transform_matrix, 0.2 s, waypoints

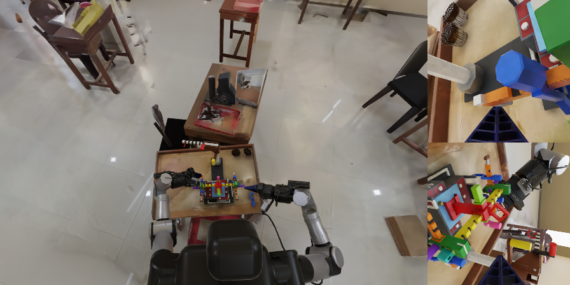R 368 -150 267, 24 87 -44, 15 42 90, 0. L 523 100 91, 32 -79 -52, -78 10 -62, 0. Camera 51 19 1338, 50 -1 -87, -4 -100 -2
right matrix: -0.960 0.151 0.237 0.368 0.279 0.417 0.865 -0.150 0.032 0.896 -0.442 0.267; gripper: 0.000
left matrix: -0.545 -0.777 0.315 0.523 -0.600 0.099 -0.794 0.100 0.585 -0.622 -0.520 0.091; gripper: 0.000

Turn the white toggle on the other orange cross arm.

right matrix: -0.959 0.156 0.236 0.368 0.281 0.415 0.865 -0.151 0.037 0.896 -0.442 0.267
left matrix: -0.545 -0.779 0.311 0.537 -0.598 0.100 -0.796 0.110 0.588 -0.619 -0.520 0.098
